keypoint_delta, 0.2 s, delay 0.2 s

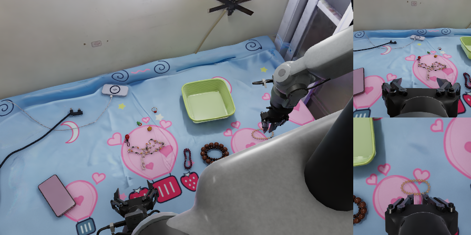R 330 994 566, 0 100 0, 99 0 13, 20. L -131 912 330, -21 57 79, 96 -1 27, 89. Camera 1041, 0 85 53, 100 0 0

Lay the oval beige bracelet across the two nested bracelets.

R510506504505499501496499500
